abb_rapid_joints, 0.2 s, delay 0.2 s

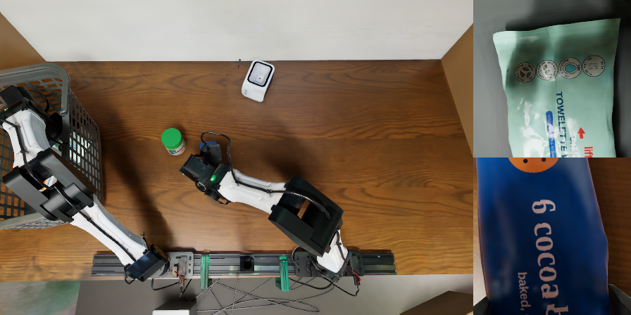R joints 57 117 74 -26 19 46, 285 94 26, 46 10 -88, 17 -99 -2, 56. L joints 39 128 110 -55 -4 -12, 382 581 95, 19 25 -95, 79 -61 0, 96. Camera 19 18 871, 35 0 -94, -1 -100 0
T_ROB_R: MoveAbsJ [57.2,117.3,74.0,-25.8,19.3,45.9], vmax, fine, tool0;
T_ROB_R: g_MoveTo 55.7;
T_ROB_L: MoveAbsJ [39.1,127.9,110.3,-54.7,-3.7,-12.4], vmax, fine, tool0;
T_ROB_L: g_MoveTo 96.5;

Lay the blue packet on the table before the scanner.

T_ROB_R: MoveAbsJ [57.4,118.2,74.0,-25.7,20.8,46.9], vmax, fine, tool0;
T_ROB_R: g_MoveTo 52.6;
T_ROB_L: MoveAbsJ [38.9,126.6,109.9,-54.4,-4.1,-13.2], vmax, fine, tool0;
T_ROB_L: g_MoveTo 97.1;
